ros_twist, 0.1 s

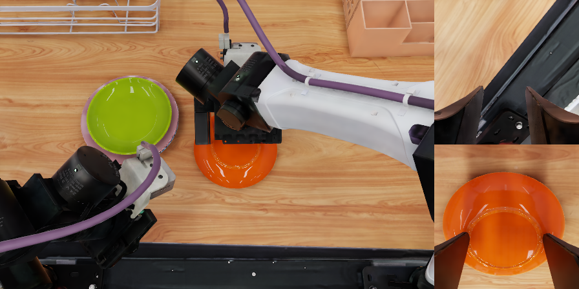R 255 -8 35, 36 1 -93, 1 -100 -1, 84. L 79 163 75, 16 -42 -89, -79 -60 14, 44. Camera -8 14 698, 35 2 -94, 1 -100 -1

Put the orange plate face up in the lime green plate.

right_twist: {linear: {x: 0.000, y: 0.000, z: 0.000}, angular: {x: 0.00, y: 0.00, z: 0.00}}
right_gripper: {position: 0.084}
left_twist: {linear: {x: -0.053, y: -0.093, z: -0.015}, angular: {x: 0.52, y: -0.37, z: -0.41}}
left_gripper: {position: 0.045}
